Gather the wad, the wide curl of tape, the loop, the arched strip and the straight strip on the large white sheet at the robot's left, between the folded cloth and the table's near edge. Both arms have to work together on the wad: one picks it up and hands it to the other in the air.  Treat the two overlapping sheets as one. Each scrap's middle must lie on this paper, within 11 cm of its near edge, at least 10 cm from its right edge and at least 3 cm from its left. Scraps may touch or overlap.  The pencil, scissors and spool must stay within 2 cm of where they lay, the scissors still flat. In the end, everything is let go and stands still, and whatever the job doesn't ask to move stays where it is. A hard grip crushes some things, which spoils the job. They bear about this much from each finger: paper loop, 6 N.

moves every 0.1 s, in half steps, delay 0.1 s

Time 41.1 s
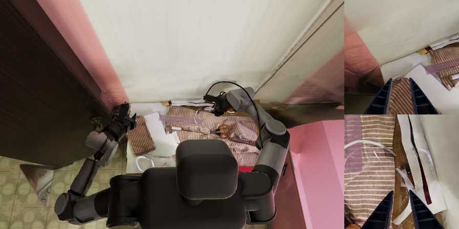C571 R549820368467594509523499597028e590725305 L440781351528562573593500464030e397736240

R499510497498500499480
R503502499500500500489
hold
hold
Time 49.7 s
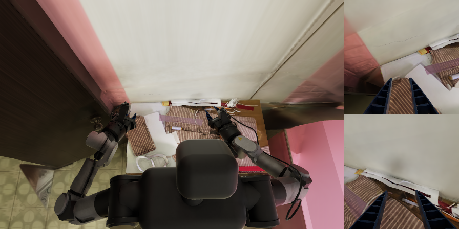C571 R547800363465540585593502538051e611741262 L440781351528562573593500464030e397736240

R569520542488566508500
R572528536484566508500
R568526535482566512500
R569526533481566514500
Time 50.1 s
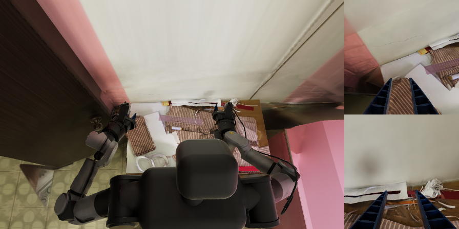C571 R565806372511550586598509482051e601747269 L440781351528562573593500464030e397736240

R568528530481566514500
R564528529482560512500
R556526526484556513500
R540516519487540510500
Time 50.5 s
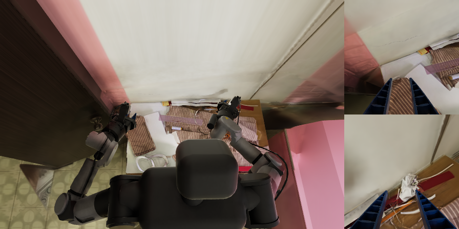C571 R580812377541563566579512440051e589751278 L440781351528562573593500464030e397736240

R522508514493526506500
R510504506497512503500
hold
hold
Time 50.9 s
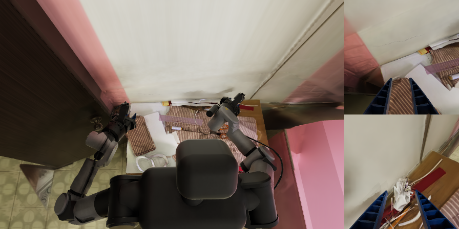C571 R582813379546566559572512431051e583751284 L440781351528562573593500464030e397736240

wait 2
R499512502
R498522506
R496540509
R495552513
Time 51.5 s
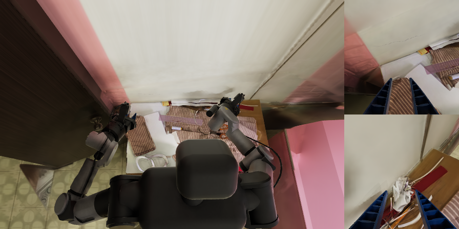C571 R582818380545567559571512431051e581751284 L440781351528562573593500464030e397736240

R496546505
R497532501
R497520501
R497514501
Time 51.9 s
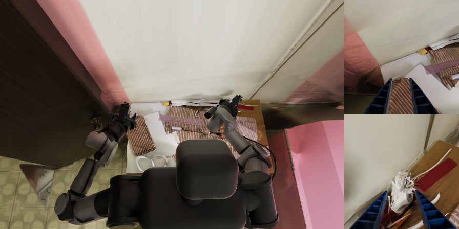C571 R582825381546567559571512431051e577751286 L440781351528562573593500464030e397736240

R497508501
R497506497
R497506497500500500478
R497506497500500500478
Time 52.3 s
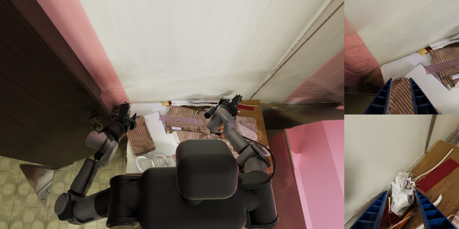C571 R583825381546566559571512431042e576751286 L440781351528562573593500464030e397736240

R495506496499500502487
R495506496
R495504496
R497504497
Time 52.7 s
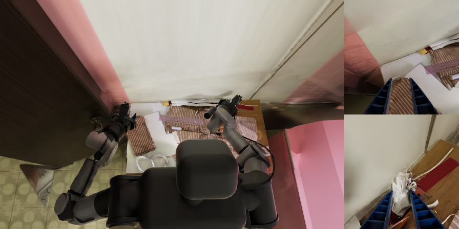C571 R582825381546566559571512431030e576751286 L440781351528562573593500464030e397736240

R499504497
R499490497
R499476497
R502456494
R508438492
